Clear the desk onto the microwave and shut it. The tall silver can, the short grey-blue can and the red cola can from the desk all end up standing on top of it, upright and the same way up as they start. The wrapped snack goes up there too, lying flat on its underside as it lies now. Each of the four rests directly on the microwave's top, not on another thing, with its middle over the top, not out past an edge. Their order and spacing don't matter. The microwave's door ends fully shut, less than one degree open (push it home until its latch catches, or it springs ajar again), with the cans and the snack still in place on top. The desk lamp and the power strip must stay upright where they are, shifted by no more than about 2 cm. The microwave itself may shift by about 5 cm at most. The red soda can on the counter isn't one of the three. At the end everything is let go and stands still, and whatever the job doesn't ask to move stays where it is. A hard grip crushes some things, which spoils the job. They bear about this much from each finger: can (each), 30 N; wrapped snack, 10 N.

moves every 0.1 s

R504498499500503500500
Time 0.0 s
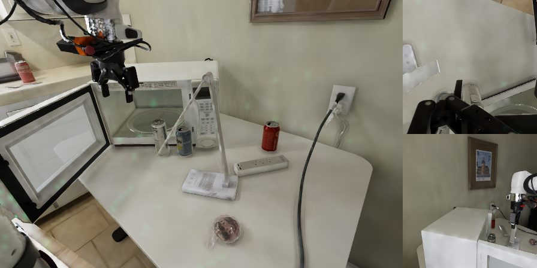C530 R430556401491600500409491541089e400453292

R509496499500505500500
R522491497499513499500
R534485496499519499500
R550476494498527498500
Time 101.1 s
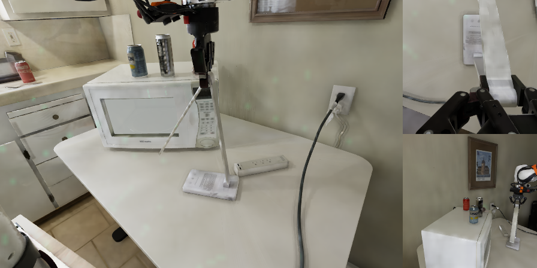C530 R497541387501600499527500596034e413453302

R501502500
R501502500
R501502500500500500540
R501502500500500500540
R500502499500500500540
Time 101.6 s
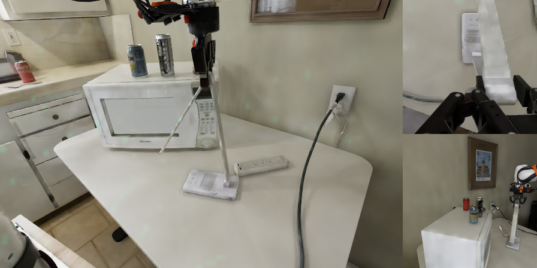C530 R498541387502600500527499596048e413453302

R498503498499500501540
R497499498499500502535
R497495498499500502526
R497483498499500502516
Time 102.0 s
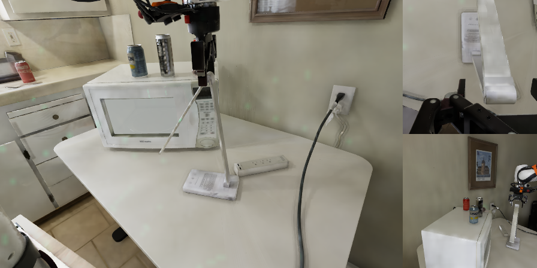C530 R498541387502600500527499596085e413453301

R497472498499500502506
R497456498
R496444499
R497443499
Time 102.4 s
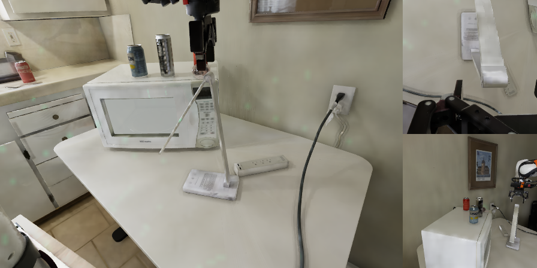C530 R498530386502600501527498596089e412453300

R497448500
R497462500498500502500
R497474501497500502500
R497487501497500503500
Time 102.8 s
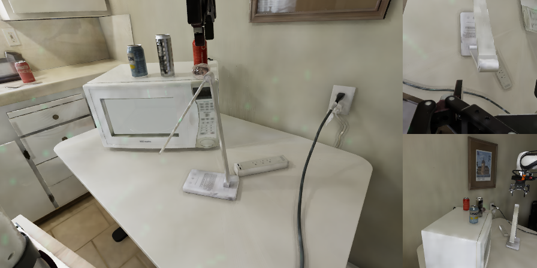C530 R498518386503600502527497596089e411453299

R497494501497500503500
R498498501497500503500
R498499501497500503500
R498499501497500503500
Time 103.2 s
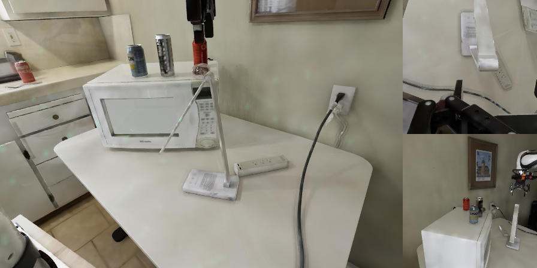C530 R498517386503600501527498596089e412453299

R498499501497500503500
R499499502498500502500
R500499503
R500500503
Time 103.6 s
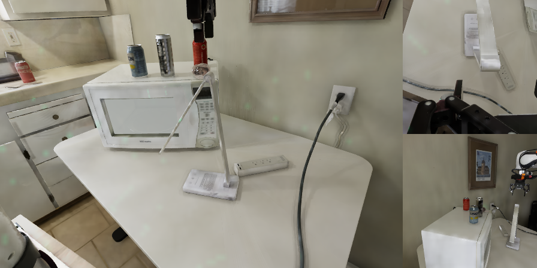C530 R498517386501600499528501596089e412453300

R499500502
R498500502
R497499501
R498499501
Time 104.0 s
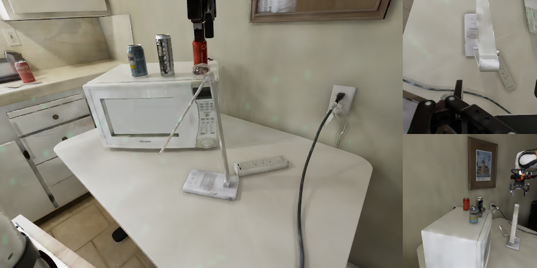C530 R498517387501600499528501596089e413453301

hold
hold
hold
hold
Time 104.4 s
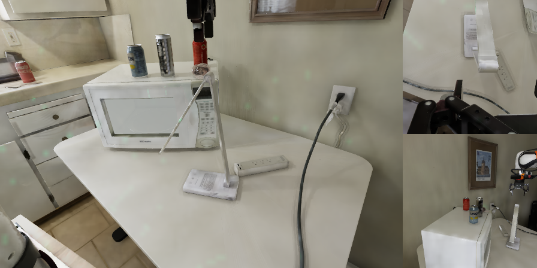C530 R497517387501600499528501596089e413453301

hold
hold
hold
hold
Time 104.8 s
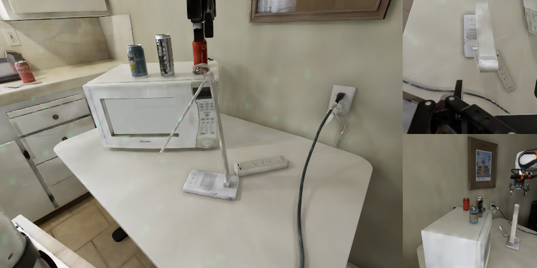C530 R498517387501600499528501596089e413453301

hold
hold
hold
hold
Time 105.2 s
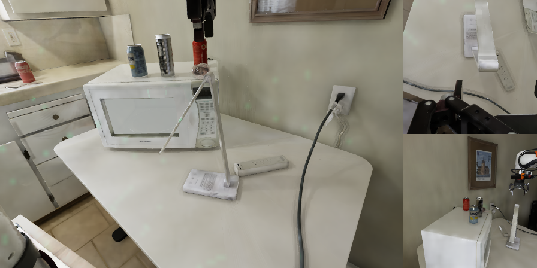C530 R498516387501600499528500596089e413453301

hold
hold
hold
hold
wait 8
done
